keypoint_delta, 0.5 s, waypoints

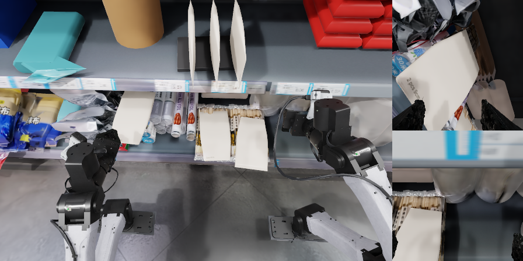R 312 606 416, 3 55 84, 100 2 -5, 94. L -266 637 354, 0 40 92, 41 -84 36, 49. Camera 915, -1 86 51, 100 1 0

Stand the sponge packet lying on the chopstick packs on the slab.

L500517479462492499513483510
